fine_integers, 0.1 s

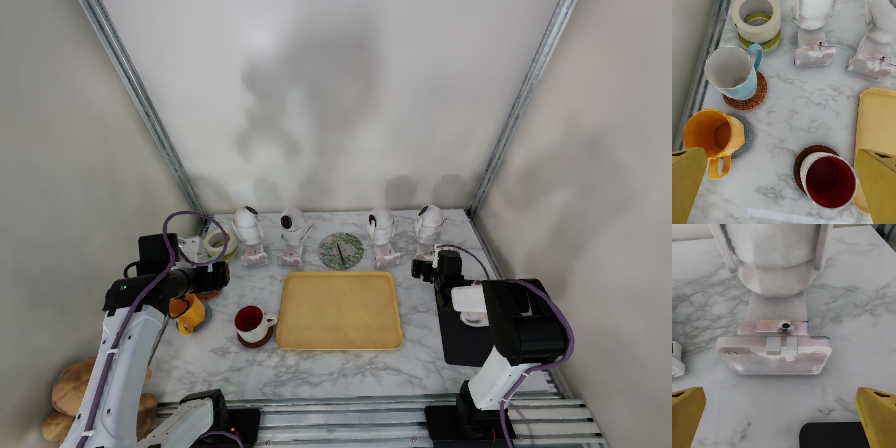R 431 -316 65, 83 -10 -55, -13 -99 -1, 93. L 278 346 256, 64 9 -76, 14 -99 0, 92. Camera -116 -2 841, 69 1 -72, -1 -100 -2
43080,-31624,6532,27137,-1783,14675,9262,27839,34628,25617,-28989,-2072,-10660,9176

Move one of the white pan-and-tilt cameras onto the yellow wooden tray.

43911,-31428,5998,27146,-1740,14688,9297,27839,34628,25617,-28989,-2072,-10660,9268
